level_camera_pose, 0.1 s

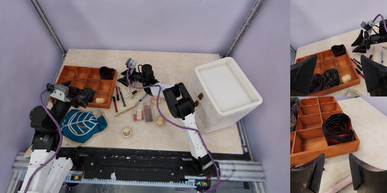R -143 820 607, -94 7 32, 33 4 94, 50. L -283 602 392, 36 -11 92, 93 15 -35, 89. Camera 894, 1 87 50, 100 -1 0
R464705402406507532533504594050 L429651348536489592593515465089

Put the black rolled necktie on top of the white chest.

R459698403406500533533501594050 L429650348
